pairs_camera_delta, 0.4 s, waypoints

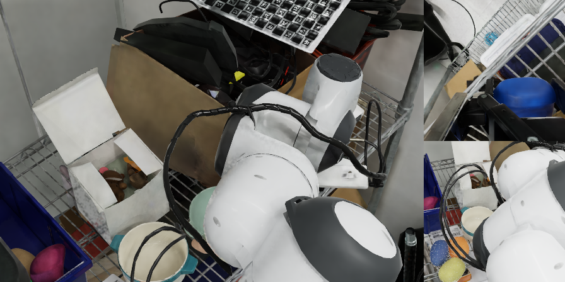R 178 86 1221, -4 58 81, -100 -3 -3, 68. Camera 1030, 0 -65 -76

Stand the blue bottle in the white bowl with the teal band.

position x=+26 y=+1 z=-1 rotation rx=-1.1 ry=-15.7 rz=-23.9 grip=-40
